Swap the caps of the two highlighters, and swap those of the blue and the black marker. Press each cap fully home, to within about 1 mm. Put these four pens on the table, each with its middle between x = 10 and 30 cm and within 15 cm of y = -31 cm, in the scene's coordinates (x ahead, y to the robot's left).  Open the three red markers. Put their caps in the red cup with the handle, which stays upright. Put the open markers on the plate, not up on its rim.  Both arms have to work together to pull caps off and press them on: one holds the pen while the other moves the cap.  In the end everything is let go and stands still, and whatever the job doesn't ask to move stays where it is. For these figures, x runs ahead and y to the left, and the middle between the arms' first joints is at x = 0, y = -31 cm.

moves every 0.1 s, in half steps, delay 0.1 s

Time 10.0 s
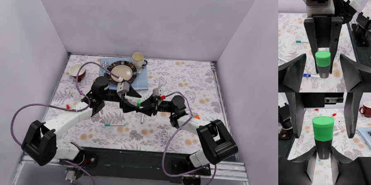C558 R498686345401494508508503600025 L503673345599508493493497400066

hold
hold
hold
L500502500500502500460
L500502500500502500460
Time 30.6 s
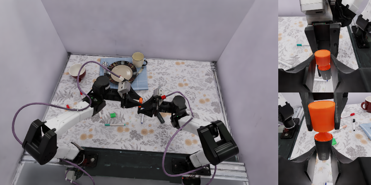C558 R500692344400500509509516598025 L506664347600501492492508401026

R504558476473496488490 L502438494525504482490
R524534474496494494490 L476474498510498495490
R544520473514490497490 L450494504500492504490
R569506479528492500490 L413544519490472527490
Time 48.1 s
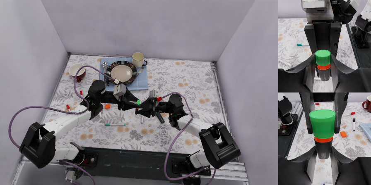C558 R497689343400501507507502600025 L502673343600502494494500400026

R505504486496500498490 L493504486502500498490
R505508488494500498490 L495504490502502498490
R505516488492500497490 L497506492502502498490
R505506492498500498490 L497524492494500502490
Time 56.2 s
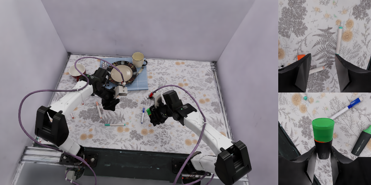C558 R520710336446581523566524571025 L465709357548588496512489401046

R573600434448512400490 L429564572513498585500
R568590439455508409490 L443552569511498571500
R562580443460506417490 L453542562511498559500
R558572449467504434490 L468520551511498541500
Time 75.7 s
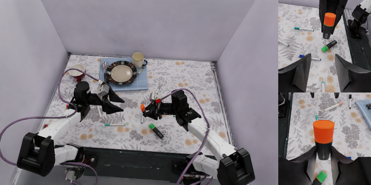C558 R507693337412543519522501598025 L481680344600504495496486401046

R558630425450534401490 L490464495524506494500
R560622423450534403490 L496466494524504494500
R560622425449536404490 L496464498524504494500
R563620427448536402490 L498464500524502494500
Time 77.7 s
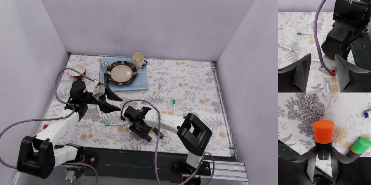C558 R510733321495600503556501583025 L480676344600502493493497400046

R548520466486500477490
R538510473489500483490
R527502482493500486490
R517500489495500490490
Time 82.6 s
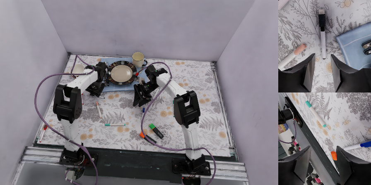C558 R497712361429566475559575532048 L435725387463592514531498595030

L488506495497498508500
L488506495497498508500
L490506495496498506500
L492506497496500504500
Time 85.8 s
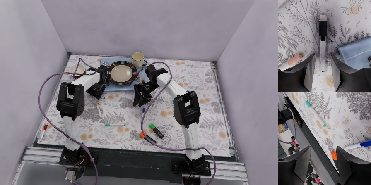C558 R497712361430566475559574532048 L433734388459591510527502596030

L500508498500498500470
L499506492496500500482
L497506486494500500492
L497506486494500500492
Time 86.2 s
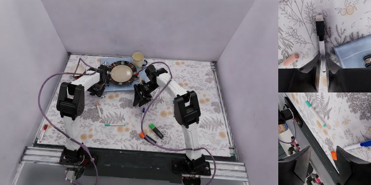C558 R497712361430566475559574532048 L434734390460591512526498597008

L497506486494500500492
L497482486494502500492
L497458486494502500492
L531426466499516490492
L566394447506532479492
L613386433522546468492
L651392426533556461492
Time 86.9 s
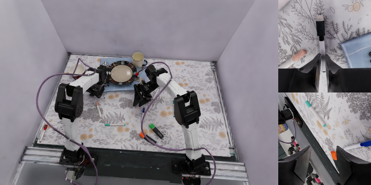C558 R497712361430566475559574532048 L437727383464592515532497595008

L672424419535562459492
L676450420533562457492
L673462423533560457492
L673460427535558455492
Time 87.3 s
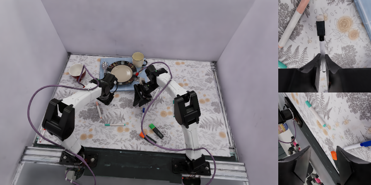C558 R497712361430566475559574532048 L462721364487593535559479578008

L673456425535558453492
L674452420533558453492
L655454428527552458492
L636456437523544462492
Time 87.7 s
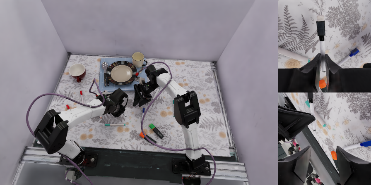C558 R497712361430566475559574532048 L482721349511589545574462556008

R495500488484498503500 L601458460518532467492
R492498479468494506500 L578460474514522471492
R479508482459494509500 L557458490510514475492
R469528484451492512500 L546456496508510479492
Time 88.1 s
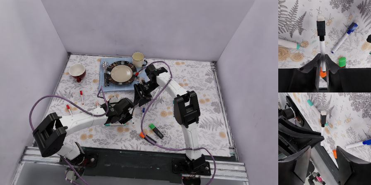C558 R495710361429563470558577527048 L489721345520586547576456548008

R460548477455494509500 L540458499507508481492
R458548471463496509500 L536458499507508481492
R457532463475496508500 L536460499507508481492
R457520465483496509500 L534460499507508483492
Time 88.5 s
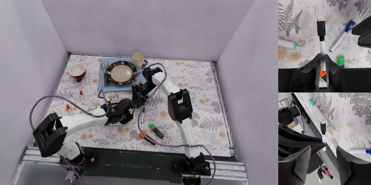C558 R492715359429558461557581517048 L490720345521585548576455547008

R470522474486498507500 L530464500505508486492
R479520484488500507500 L522474500503506490492
R485514493492500507500 L516482503502504494492
R488510495492500507500 L512486503
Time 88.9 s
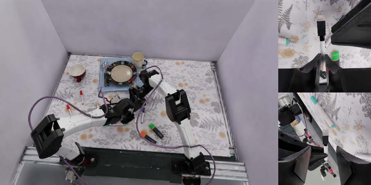C558 R490717356429557458557581515048 L492717344527583548574450545008

R488510495494500506500 L508488505
R488510495492500507500 L506490506
R488510495492500507500 L502496504
R489510493494500506500
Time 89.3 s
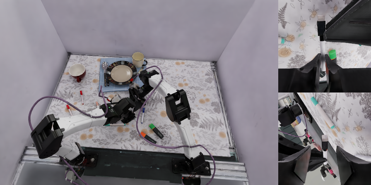C558 R489716356428555458555582514048 L494716345529582549574448544008

R493512492494498504500
R496514494 L496502500
R498508500 L496502500
R500504502 L496502500
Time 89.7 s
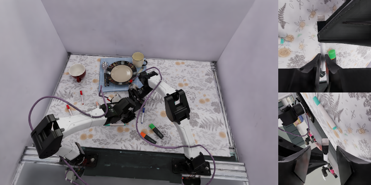C558 R488718355428553456554583511048 L494716345529582549574449543008

R500498504
R500494504
R500494506
R500494504
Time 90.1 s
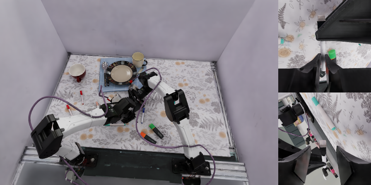C558 R488718356427553456554583512048 L494716345529582549574449543008

R500496502
hold
hold
hold
R502502498500500498478
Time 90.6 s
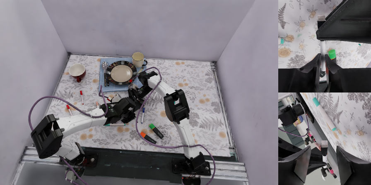C558 R488718356427553457553584513045 L494716345529582549574449543008

R502504496500502498478
R502504496500502498460
R502504496500500498472
R502498498500500498483
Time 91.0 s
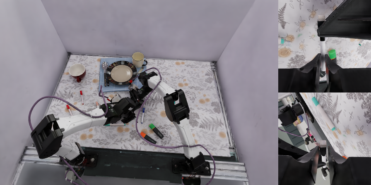C558 R488718355427553456553584512010 L494716345529583548574449543008

R502500500502500498490
R502500502502500498490
R502500502502500498490
R499502512508502501490 L509502485496504496492
R496504524516502505490 L520500472491510493492
R494504533521502506490 L525500462487514491492
R493506543527502508490 L534500451483518487492
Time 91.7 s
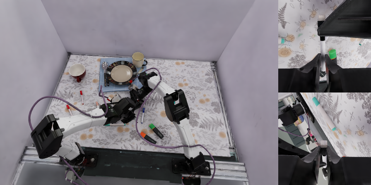C558 R487719356427552456553584512010 L494716345529583548574449543008

R492506547529502510490 L538500447481520487492
R490508551531502512490 L543500439479524486492
R490504547529502512490 L544498442481522483492
R495500540523502508490 L533498459485516487492
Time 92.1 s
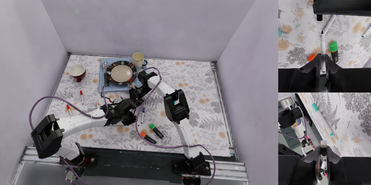C558 R485720360425553462549585521010 L498716338536585539576449541008

R521496537518502497490 L498490472488512501492
R543490539515500485490 L468484476489510513492
R582494544525500460490 L430490525497512540492
R612506544533500437490 L401498572503514562492
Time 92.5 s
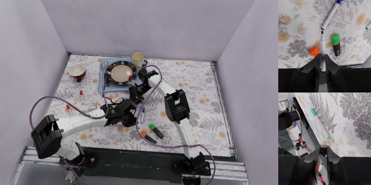C558 R489717366428562469554578531010 L495713338532588535581455538008

R632526518532502421490 L389526617508508576492
R640518499534500415490 L384560631507502586492
R638498491538498419490 L401592592500504580492
R636490492542498421490 L421598562495506571492
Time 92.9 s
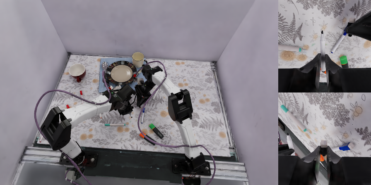C558 R506721366455587480577549541010 L482719357501592538591484537008

R626506492540500425490 L448588532498506548492
R618526495541502427490 L467574521500504530492
R586546499535500437490 L477556512501502518492
R560554503532498447490 L483548507503500510492
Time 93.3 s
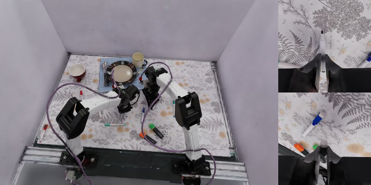C558 R521723361483598491586519547010 L479728360489592537594497534008

R535554511525500462490 L480546502499498510492
R525552514518502475490 L480544496497498508492
R517538517515504485490 L482536495497498508492
R515532515511504489490 L482530495499498508492
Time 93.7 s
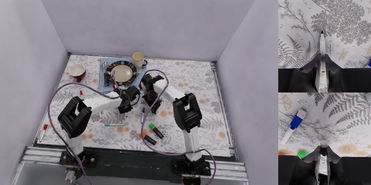C558 R525732360497600497587504550010 L479730360488592538594498534008

R511524511507504491490 L479530494497498508492
R509516509505504492490 L479528494497498508492
R509512507506504494490 L479530494497498508492
R508512505504504494490 L481526493496498506492
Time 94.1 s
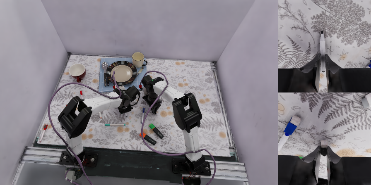C558 R525733361497600499587503550010 L478732360486592537594500534008

R510510503501504492490 L488516497
R508508503501504492490 L494504502
R508508503501504492490
R508508503502504494490
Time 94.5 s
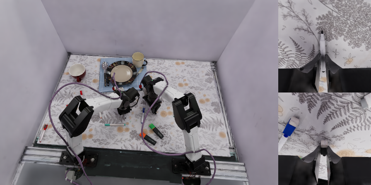C558 R525734361498600500587502549010 L477734360485592537594501535008

R506508502
R504506500
R502506500
R500506498
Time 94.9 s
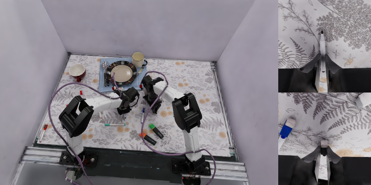C558 R526734362500600501588500548010 L476734360485592537594501535008

R500506498
R500504498
hold
hold
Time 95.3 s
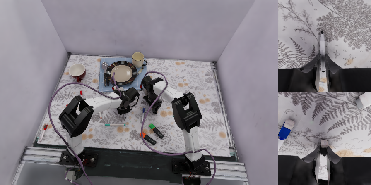C558 R526734362500600500588499548010 L476734360485592537594501535008

hold
R500500498500498500515 L502500498500500500517
R500498498500500500515 L502498498500500500517
R500498498500500500513 L502498498500500500516
R500494500 L504496500
R500472500 L504496500
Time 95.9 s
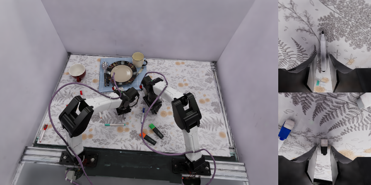C558 R526735362501600500588499548024 L476734360484592537594502535024

R500448500 L506496500
R492410501511488517500 L504496500
R484376503523478534500 L506496500
R478362500538468555500 L504496500
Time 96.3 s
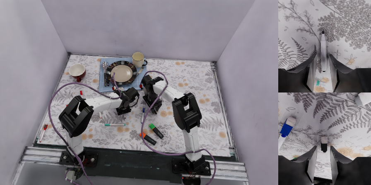C558 R525727361495600504585502552024 L476734360484592537594502535024

R472362496549462568500 L504496500
R473382490552460574524 L500474494498500500500
R471398492554460576524 L493452488494500502500
R467404490554458576517 L508412479482516501500
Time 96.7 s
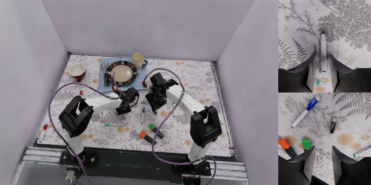C558 R525712355464591520574515565047 L475732359483592535594505535024

R465398489556456576500 L530374474470532498500
R463388487558456578500 L575392462459550491505
R463384483560454578500 L600434444447562492505
R466384475560454578500 L611504431442568498500
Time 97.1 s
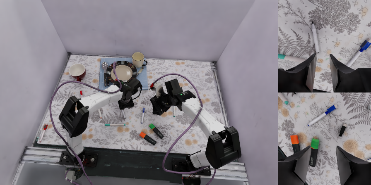C558 R524702350434569530557521579048 L488715360496596527599500516029

R468382470560452578500 L619548425438570505500
R474382470564454573500 L595560437448560504500
R478380472566456571500 L575552452458548501500
R482398471557462560500 L537538465472530500500
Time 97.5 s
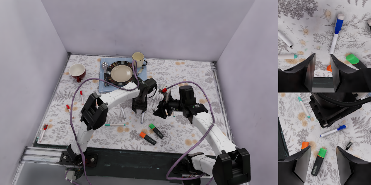C558 R523693345414541531541519589048 L504725354499600507600502491029

R488414471546468551500 L518528475480520500500
R490432477535474535500 L506514479488512499500
R493446483526480526500 L505504484492510499500
R495452488519484517500 L503504486494508500500
